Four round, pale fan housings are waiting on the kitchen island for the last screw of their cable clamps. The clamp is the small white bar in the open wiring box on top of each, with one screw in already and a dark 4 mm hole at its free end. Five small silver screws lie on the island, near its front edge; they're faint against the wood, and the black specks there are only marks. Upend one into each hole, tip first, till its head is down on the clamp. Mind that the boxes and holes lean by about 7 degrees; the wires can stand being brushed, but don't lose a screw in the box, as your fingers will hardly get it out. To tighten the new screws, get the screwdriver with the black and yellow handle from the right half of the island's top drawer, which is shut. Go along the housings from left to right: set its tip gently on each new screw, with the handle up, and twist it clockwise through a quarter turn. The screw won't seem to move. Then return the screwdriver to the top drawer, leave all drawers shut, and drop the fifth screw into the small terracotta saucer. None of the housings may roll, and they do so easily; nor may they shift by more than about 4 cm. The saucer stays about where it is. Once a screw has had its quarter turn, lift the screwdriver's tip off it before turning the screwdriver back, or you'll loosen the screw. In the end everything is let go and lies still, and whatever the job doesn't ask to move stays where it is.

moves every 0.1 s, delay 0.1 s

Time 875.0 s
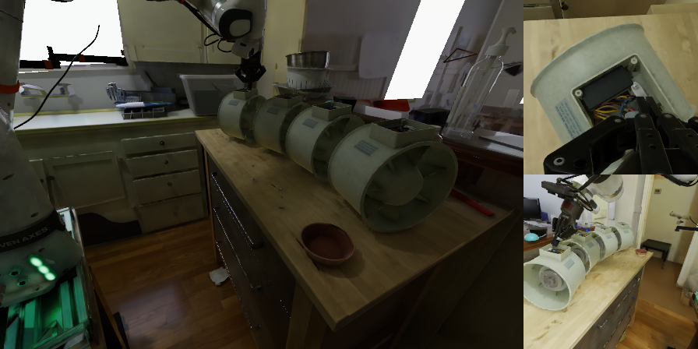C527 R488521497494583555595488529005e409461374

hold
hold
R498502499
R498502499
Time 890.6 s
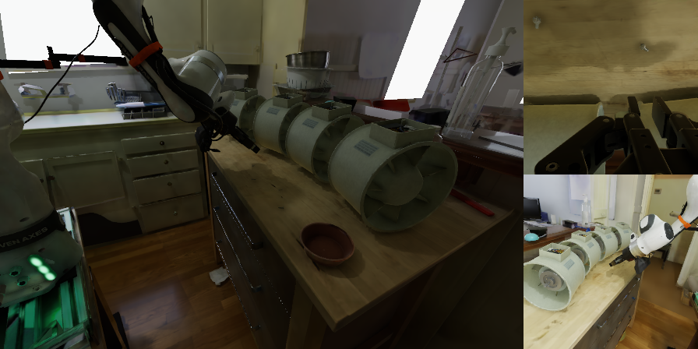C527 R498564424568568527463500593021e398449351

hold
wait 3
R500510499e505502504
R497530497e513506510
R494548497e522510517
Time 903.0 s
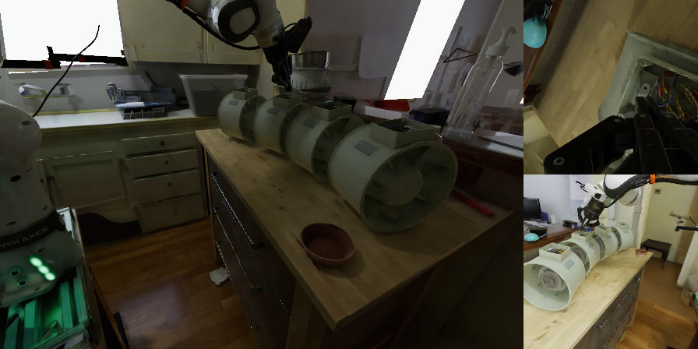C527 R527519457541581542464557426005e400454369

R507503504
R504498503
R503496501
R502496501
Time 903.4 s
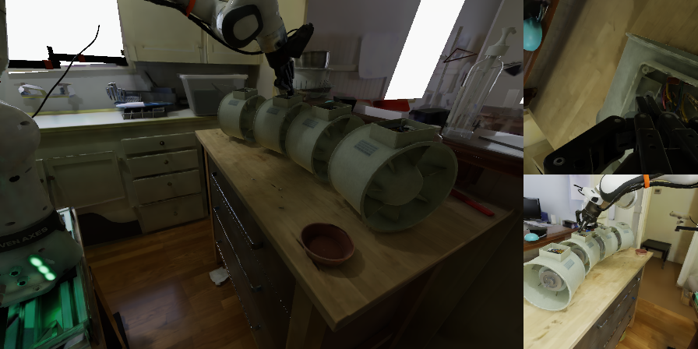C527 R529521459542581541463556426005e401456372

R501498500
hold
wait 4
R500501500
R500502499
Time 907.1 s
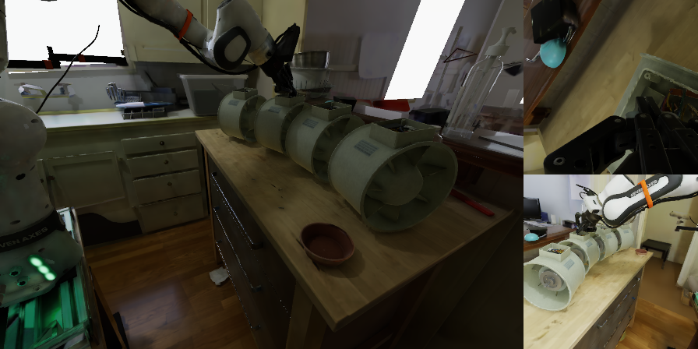C527 R532522460563567539478563426005e398456375

R492503497
R494503498
R496503499
R497503501
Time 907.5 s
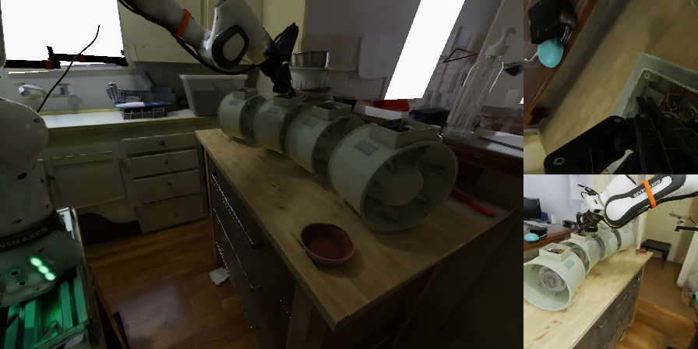C527 R530522459562568539477563426005e397456374

R498503501
R499503502
R499503502
R499503502
R499503502
R499503502
R499503502
R499503502
R499503502
R499501502
R499499502
R499497502499499503496
R499494502499498505496
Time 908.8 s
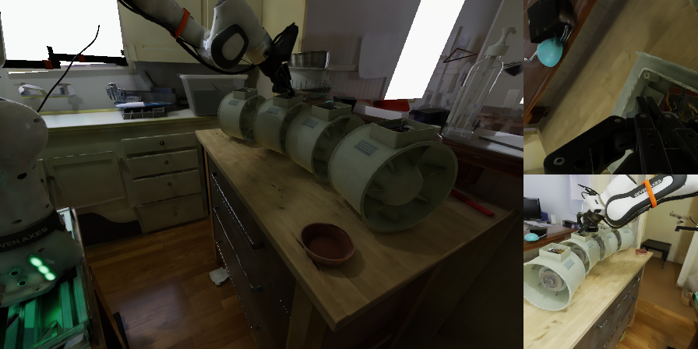C527 R530522458562568539477563426005e397455373

R499493501497496510496
R501491501496494514496
R502490501496491517496
R504486503497490518496
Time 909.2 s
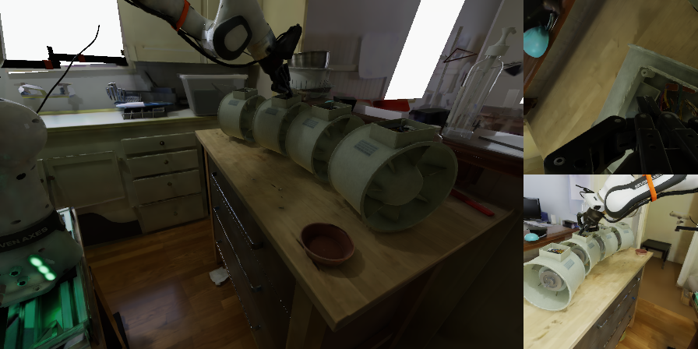C527 R527523457552577537471557423005e398455372

R506486504498491515496
R508486507498492512496
R512487510500495505496
R515487512501496501496
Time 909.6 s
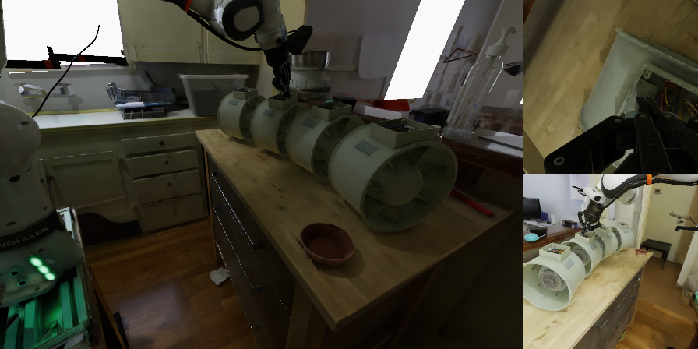C527 R525522455534587536467547418005e401456371

R516488513502497498496
R515488512502497497496
R514488511503498497496
R513488511503498497496
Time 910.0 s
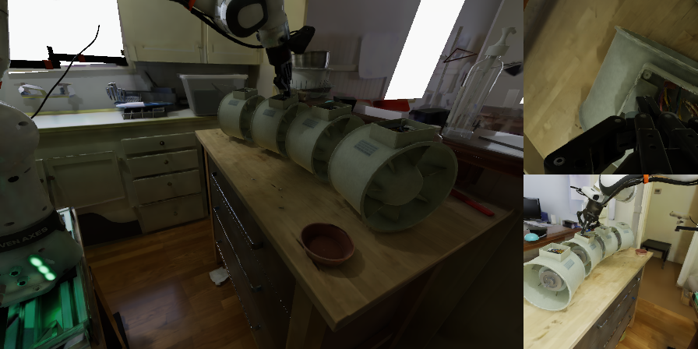C527 R525522456532588535467545417005e402457372

R512488509503498497496
R510488507502499497496
R507490504
R505494500
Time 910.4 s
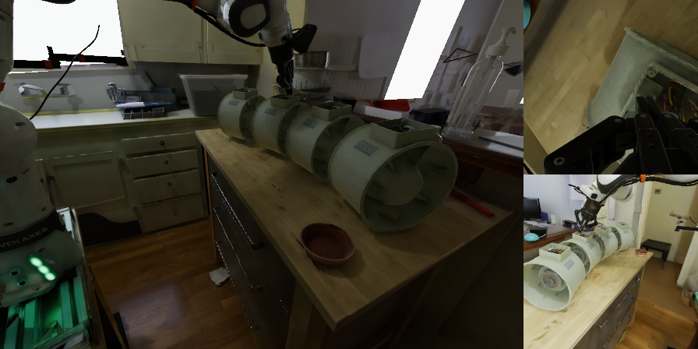C527 R528520459533587538469548418005e404458373

R503498497
R502501496
R501502497
R500501498
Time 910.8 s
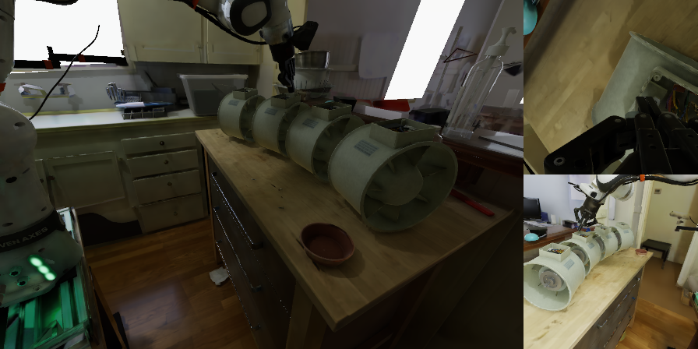C527 R529519459533586538469548418005e404458374

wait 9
R497502499501500499496e497497497
R493504498502500497496e492493492
R491505498503500496496e490491489
R490503498503499497496e490491489
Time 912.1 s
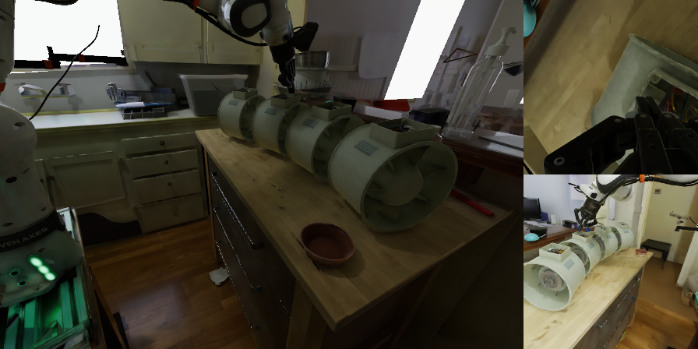C527 R529520458535586538470549418005e404458374

R489500498502499498496
R491497498
R493496498
R494497498
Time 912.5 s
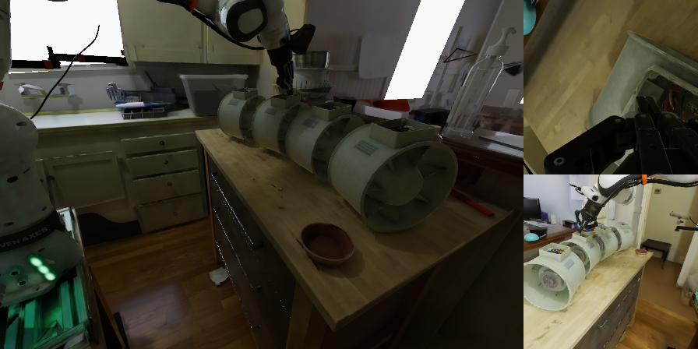C527 R528521458536585539471550419005e403457373

R495497498
R496498498
R497499498
R499499498
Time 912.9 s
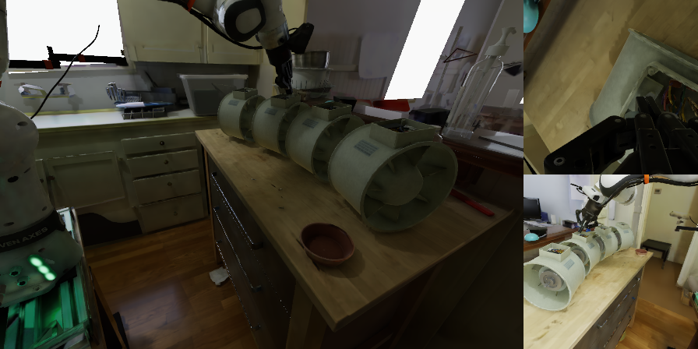C527 R527520458536584541471552419005e402456371

hold
hold
hold
hold
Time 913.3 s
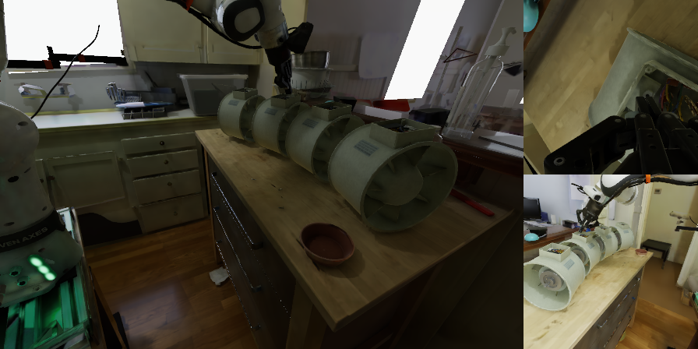C527 R526520458536584541472552419005e401456371

hold
R501501501
R501502501
R501503501
R502504501
R502504501
R503504502
R503503502
R504503502
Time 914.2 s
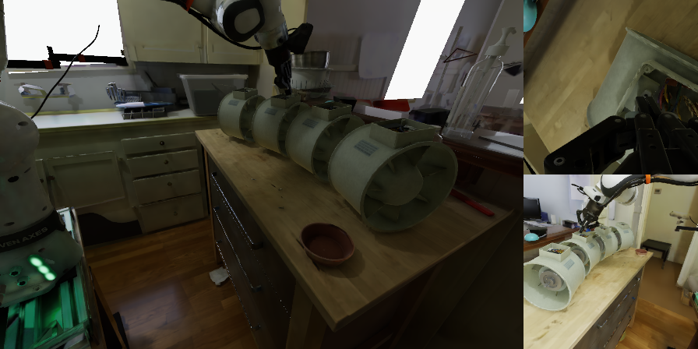C527 R526521457536584540471551419005e401456371

R504504502
R505504502
R505504502
R506504503
R506504503
R507505503
R507504503
R507504503
R507503502501500499496
R506503502501501497496
R505503502501501494496
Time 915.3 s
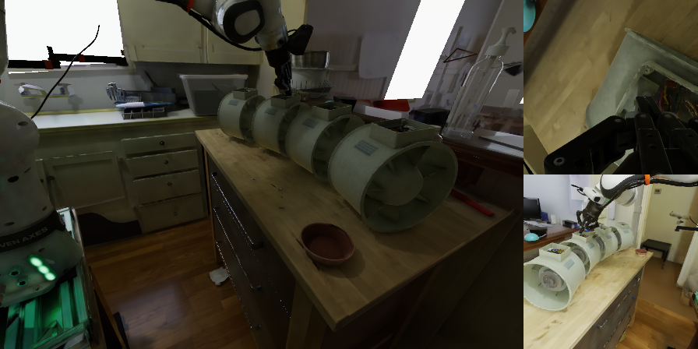C527 R526522458536584540472551419005e401456371

R502503502500501492496
R499504502499501489496
R495504500499501487496
R493504499499502487496
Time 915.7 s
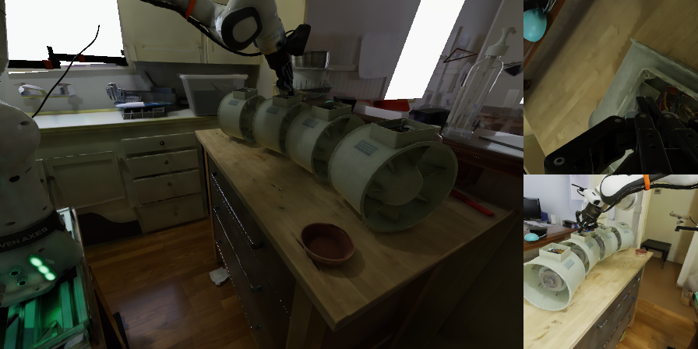C527 R529522459546579540477554419005e401456372

R490504497499503488496
R489503496500502493496
R489503496
R490503495
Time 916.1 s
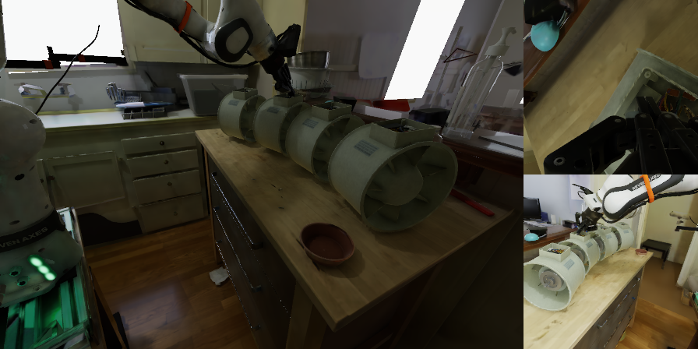C527 R530522459557573539484556419005e398456373

R491503495
R491503496
R492503496
R492503497
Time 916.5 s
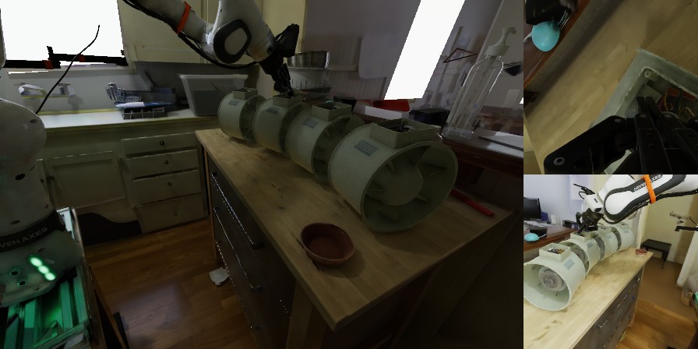C527 R529522459557572539484556419005e398455372

R494503498
R496503499
R497503500
R499503501
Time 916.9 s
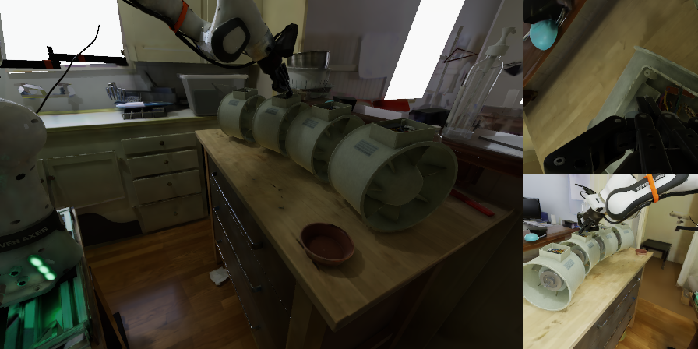C527 R527522458557573539483557420005e397454371

R499503501
R500503501
R500503501
R500503501
R500502501
R500502501
R500502501
R500502500
R501502500
R501502500
R502502501
R502500501
R503498502
R503493502
R504489502
R504478503
R504468503
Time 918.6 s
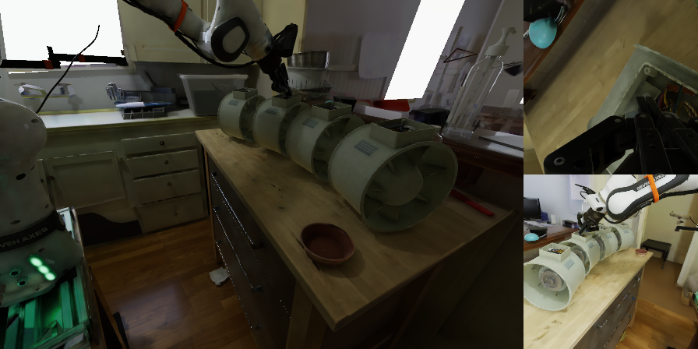C527 R527522458556573539482556419005e397454370

R505460503
R506454503
R506459501
R506467500
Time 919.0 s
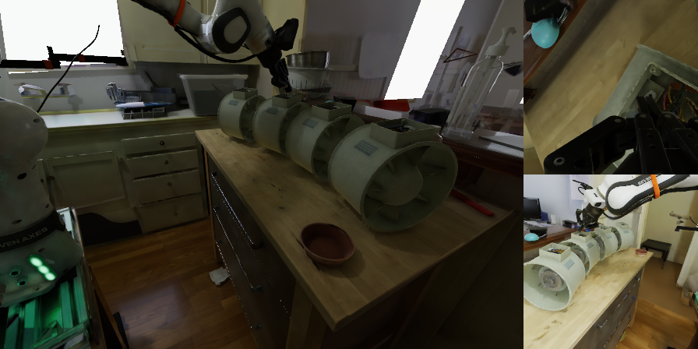C527 R527518459555575537481555418005e396454370

R505474499
R505478500
R505478500
R505478500
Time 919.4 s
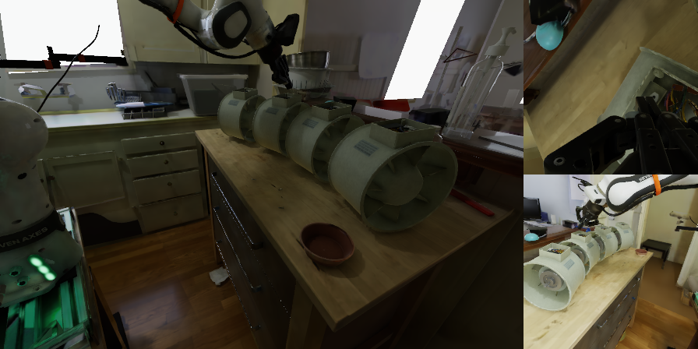C527 R527515459555575537481555418005e396453369

R504481500
R502486500
R501493500
hold
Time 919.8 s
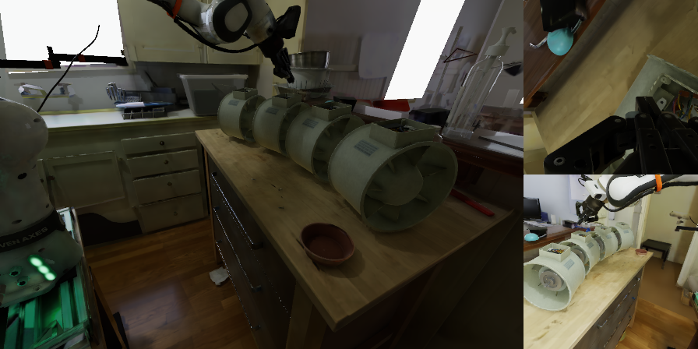C527 R528510459556573539482557419005e396453368

hold
R500503500
R500503500
R501502500
R501502500
R501502500
R501502500
R501502500
R501502500
Re500501501
R501501500501501500496e500500501
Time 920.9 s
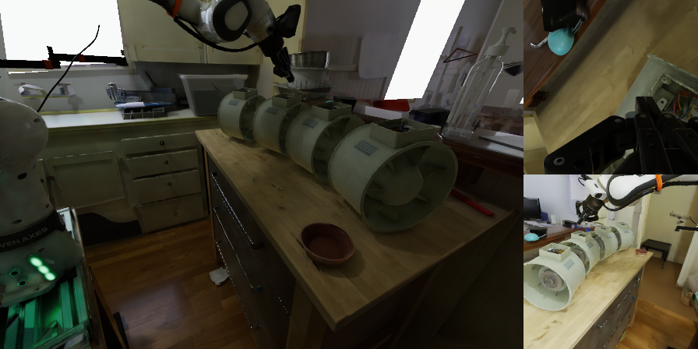C527 R528510459556573539482556419005e396453368

R501500500502503501496e500500501
R501500500503505503496e501500500
R501500499505507504496e501501500
R502501499506508505496e502501501
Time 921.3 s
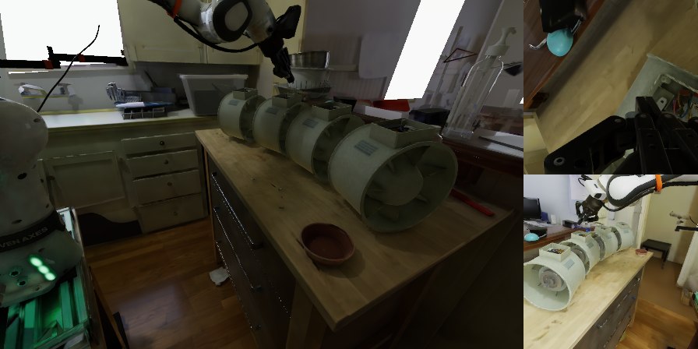C527 R528510459556573538480557420005e396453368

R502501499507510506496e502501501
R502501499508511508496e503501501
R502502500509513509496e504502501
R503501501511514510496e504502502
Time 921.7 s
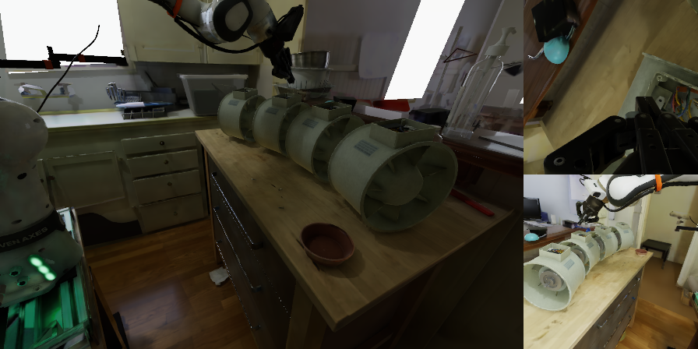C527 R528511458556574538470560426005e396453368

R503500502512516511496e505502502
R503499503513517511496e505503503
R504499503513519512496e506503503
R504499504514520513496e506503504
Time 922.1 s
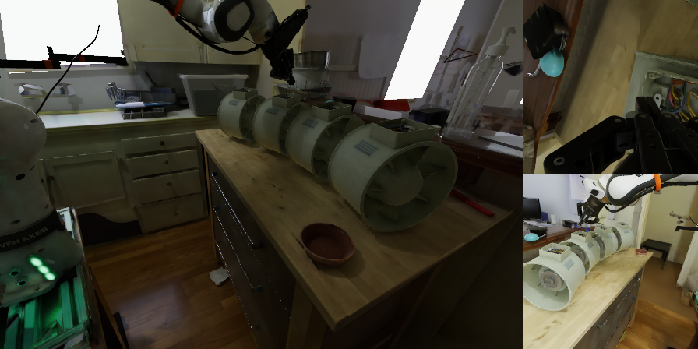C527 R528512457554576537453564439005e397453368

R504499504514521514496e507504504
R505500503515522514496e507504505
R505500503516523515496e507504505
R506501503516525516496e508505505
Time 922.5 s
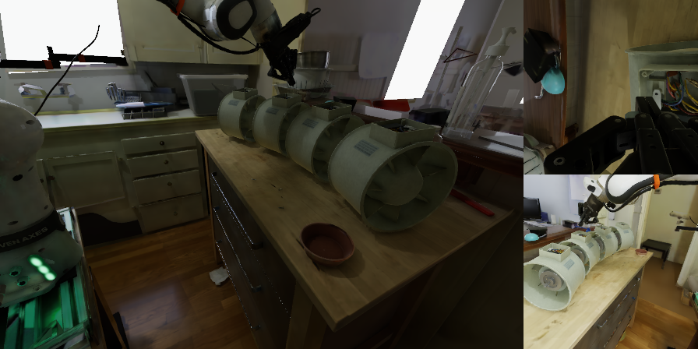C527 R529513457551578537434563460005e398454368

R505501504516526516496e508505505
R506500504517527516496e509505505
R505500504517527517496e509505505
R505501504517528518496e509505505
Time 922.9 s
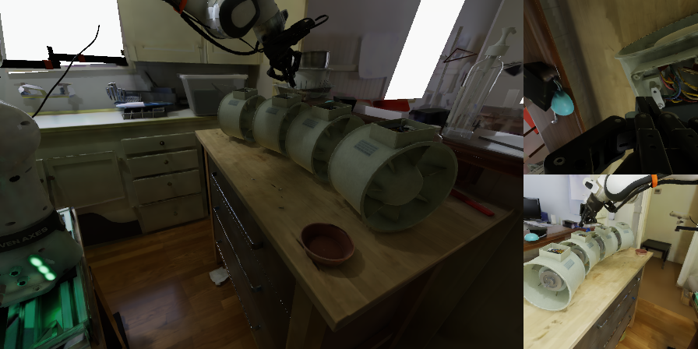C527 R529514456548580536417555489005e400454368

R505501504517529518496e510505504
R505500504517530518496e510505504
R505501504517531519496e510505504
R505501504518531519496e510506504
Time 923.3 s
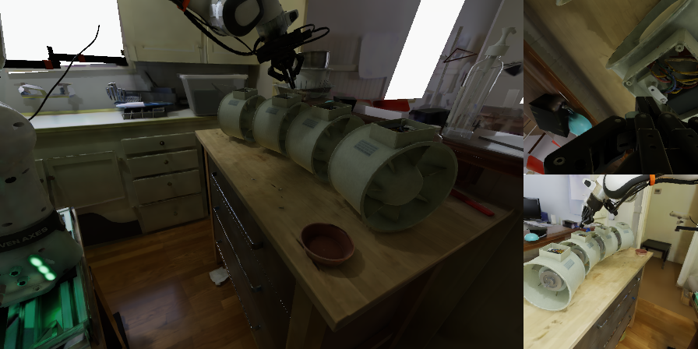C527 R529515455544582536410538522005e402455368

R505500504518532519496e511506504
R505500504517532520496e511506504
R504500504517533520496e511506504
R504500505517533521496e512506503
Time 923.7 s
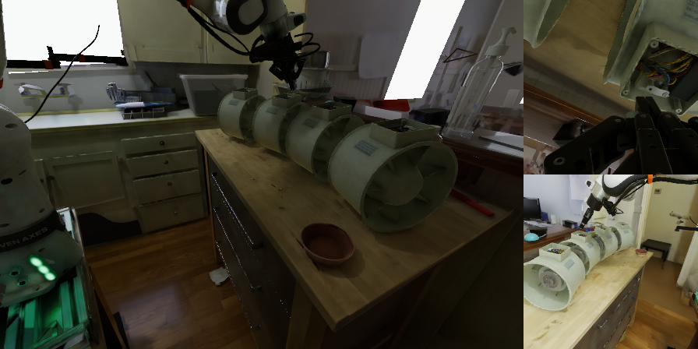C527 R530516455540584536418515555005e403455368

R504500505517533521496e512506503
R504500505516534521496e512506503
R505499504516534521496e512506503
R504499504515534521496e512506502
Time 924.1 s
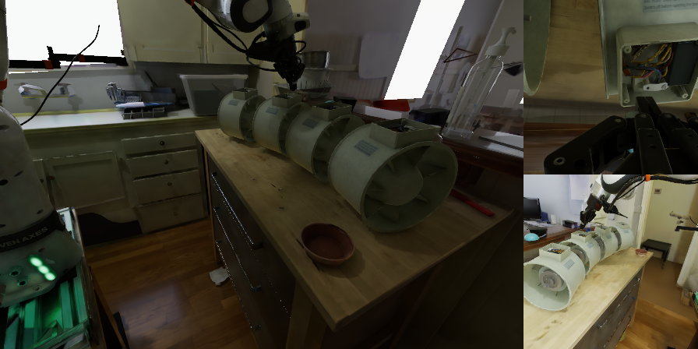C527 R530517454535586537442489580005e406456368

R504499504515534521496e512506502
R503498504515534522496e512506502
R503498505514533522496e512507502
R503498505514533522496e513507501
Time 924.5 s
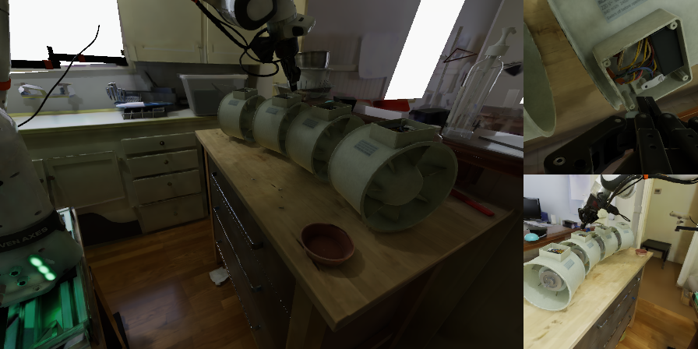C527 R530517454530587539477467592005e408457368

R503497505513533522496e513507501
R503497504513533522496e512506501
R503497504512533521496e512506501
R503497504512532521496e512506500
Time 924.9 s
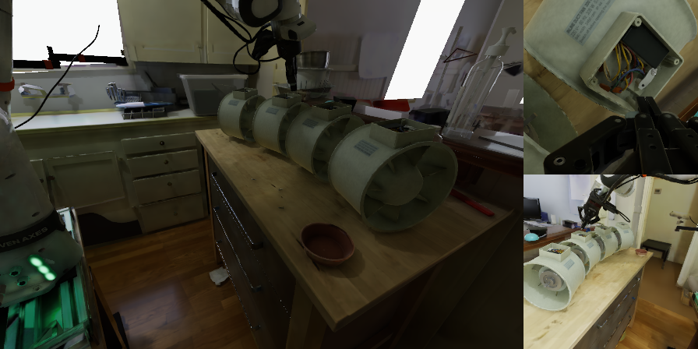C527 R530517453524588541516455588005e410458367

R502496505511531521496e512506500
R502496505511531521496e512506500
R502495504511530521496e512507500
R502495504510529521496e512506499
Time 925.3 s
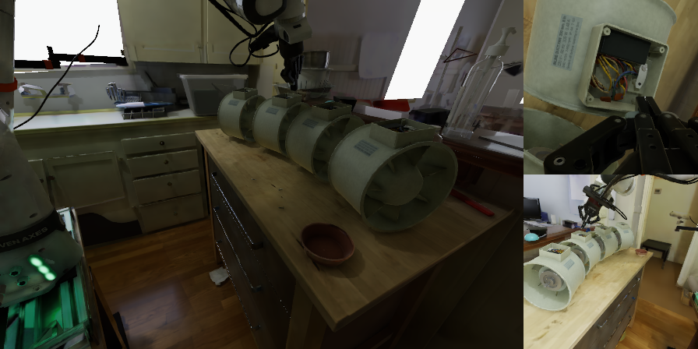C527 R530517453520588542552454572005e412458366

R502495504509528521496e512506499
R502495504509527520496e512507499
R502495504509527519496e511506499
R502495504508526519496e511506499
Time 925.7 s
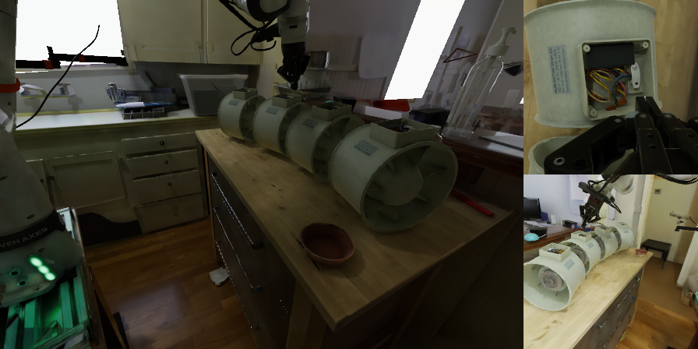C527 R530516452516588545577461550005e414459365

R501494504508524519496e511506499
R501494504507523518496e511506499
R501494504507522517496e510506499
R501494505506521516496e510506500
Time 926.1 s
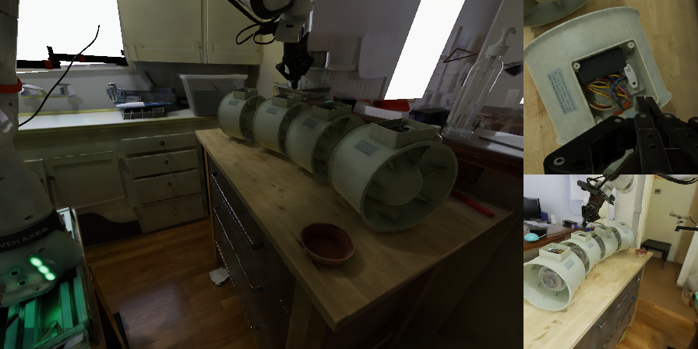C527 R530515452512588546593473526005e415460364

R501494505506519516496e510506500
R501494505506518515496e510506500
R501494504505516514496e509506500
R501494504505515513496e509505499
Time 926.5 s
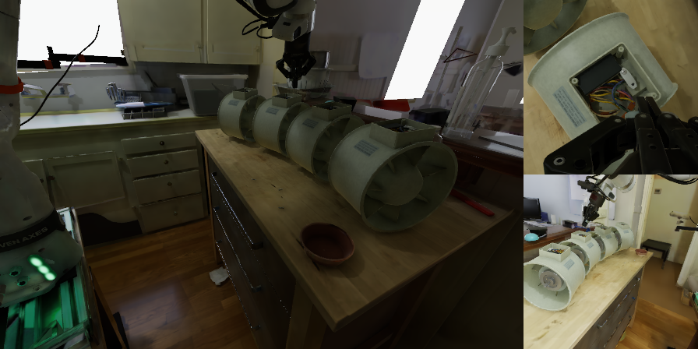C527 R529514451509587548599485507005e417460364

R501494505504513511496e508505500
R501495505504512510496e508505500
R501495505504510509496e507505500
R501496505504508508496e507505500
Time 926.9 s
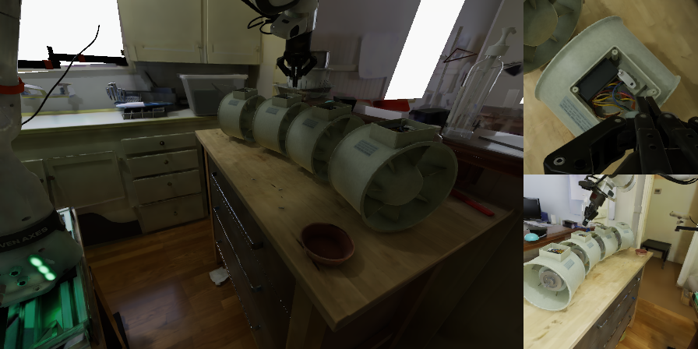C527 R529513451508587549600494494005e417460363

R501496505503506507496e507505500
R501496505503504505496e507505501
R501496506502503504496e506504501
R501496506502502503496
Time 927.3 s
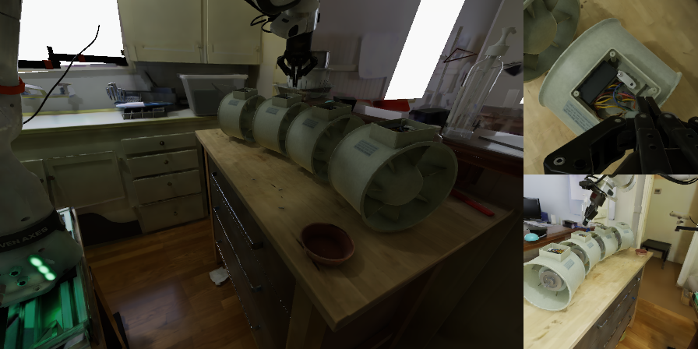C527 R529513451507586550599499489005e418461363

R501497506502502503496
R501498504502501502496
R501499502
hold
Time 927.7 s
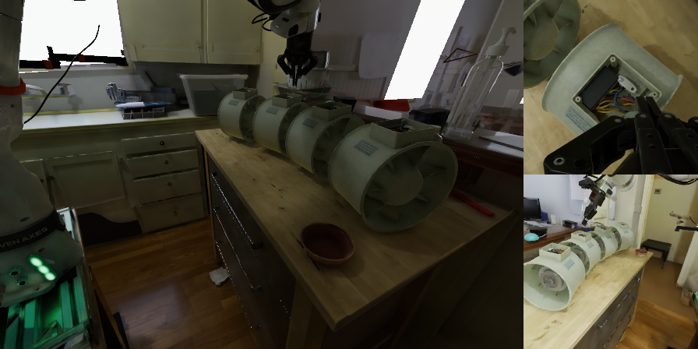C527 R530512452506586551599501487005e419461363

hold
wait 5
R498509504e500501502
R496525513e501502505
R494534517e501503507
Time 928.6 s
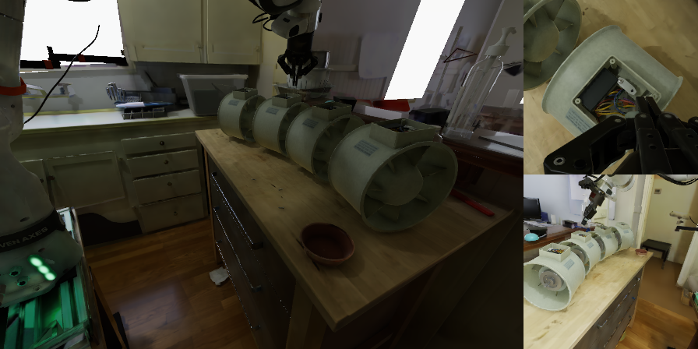C527 R529513453505586551599502487005e419462363

R496530515e500502506
R499520509
R500508503
hold
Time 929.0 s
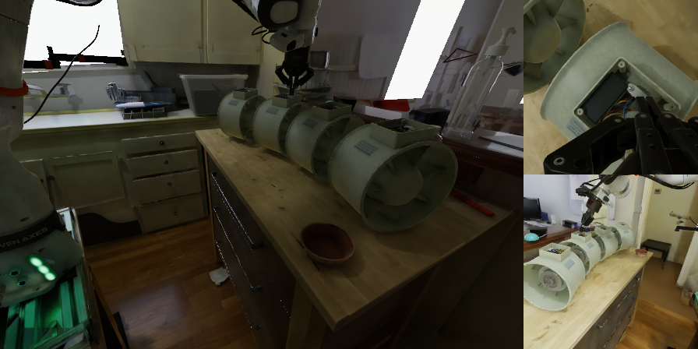C527 R528521457503586551599504488005e421463365

hold
hold
hold
R497501499
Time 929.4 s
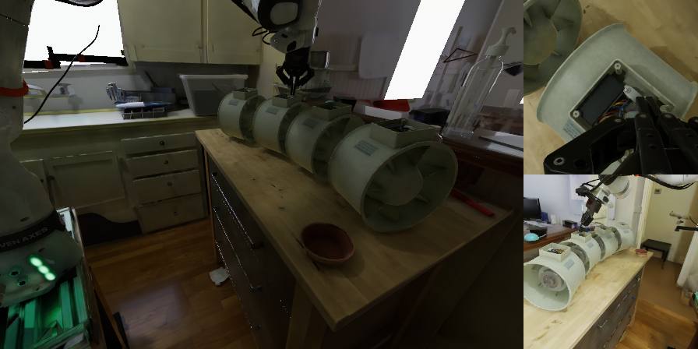C527 R529521457505586552599502487005e420463365

R496501498
R497500498
R499500498
hold
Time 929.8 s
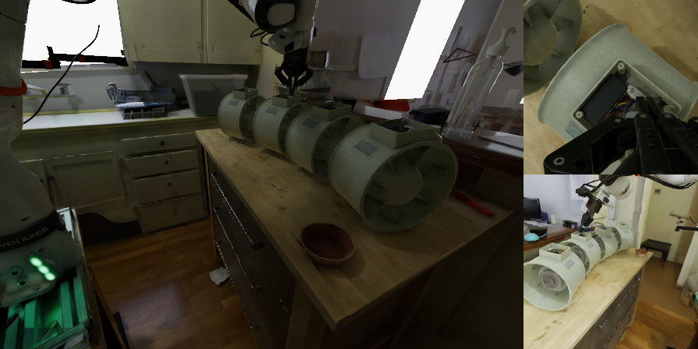C527 R528521457506586551599502487005e419462365

hold
hold
hold
hold
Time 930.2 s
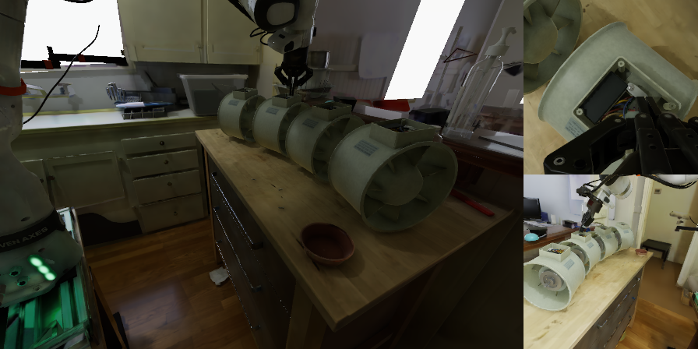C527 R528521456506586551599501487005e419462364

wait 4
R502502501
R502503501
R502504501
R501504501
R501504501
R501503501
R501503501
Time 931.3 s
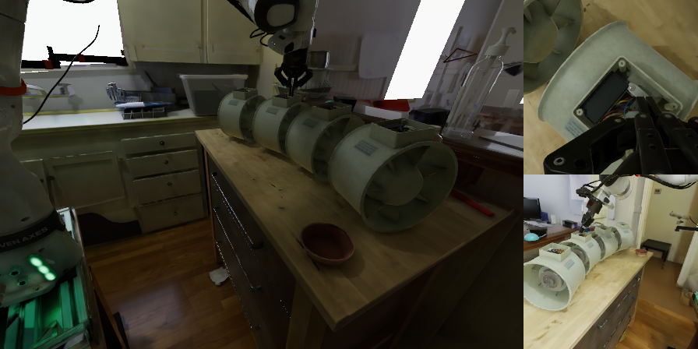C527 R528522457505586551599501487005e419462365

R500503501
R500503502
R500503502
R499503501
R499502501
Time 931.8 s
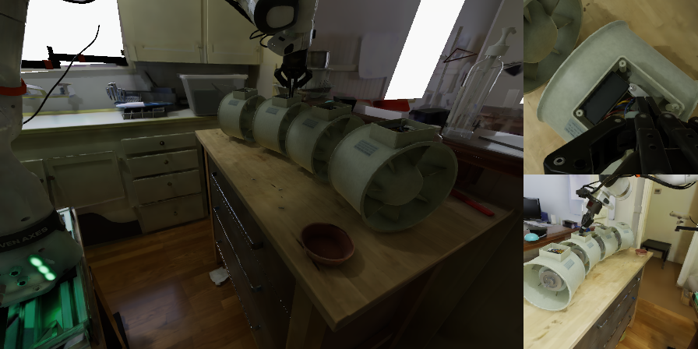C527 R528522457506586551599501487005e419462365

R499502501
R499502500
R499502501
R499501501500500502496
R499501500501500503496
R499501500502499507496
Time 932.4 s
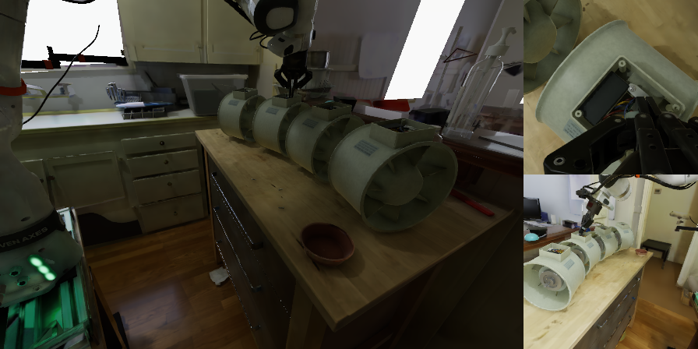C527 R528523457506586552599501487005e419462365

R499501500502499510496
R499500500503497513496
R501499501504497516496
R502499502505497516496
